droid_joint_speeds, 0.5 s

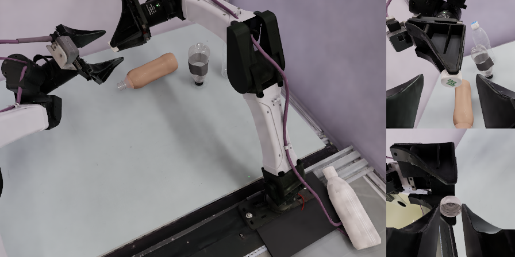R joints 7 127 118 -29 -76 22, 465 -78 260, 7 98 -16, 50 -17 -85, 28. L joints -24 127 84 69 57 6, 457 -56 262, 10 -96 25, -86 -21 -47, 73. Camera -119 -2 700, 50 -25 -83, -44 -90 0

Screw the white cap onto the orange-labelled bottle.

[0.00, 0.00, 0.00, 0.00, 0.00, 0.00, 1.00, 0.00, 0.00, 0.00, 0.00, 0.00, 0.00, 0.14]
